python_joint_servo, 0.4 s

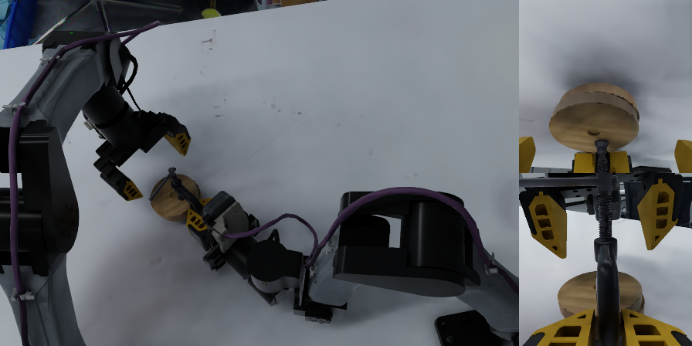R joints 70 133 48 80 35 2, 260 117 56, 82 56 -7, 56 -83 1, 13. L joints -12 124 99 -79 22 -46, 336 171 70, -30 -32 -90, 60 -79 8, 88. Camera -59 79 806, 44 -8 -90, -19 -98 0
right.servo_j([1.218, 2.318, 0.842, 1.388, 0.617, 0.041])
right.gripper.move(0.013)
left.servo_j([-0.217, 2.161, 1.722, -1.380, 0.388, -0.800])
left.gripper.move(0.088)

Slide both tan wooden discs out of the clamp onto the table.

right.servo_j([1.215, 2.319, 0.830, 1.363, 0.594, 0.059])
right.gripper.move(0.000)
left.servo_j([-0.219, 2.176, 1.696, -1.394, 0.422, -0.781])
left.gripper.move(0.093)
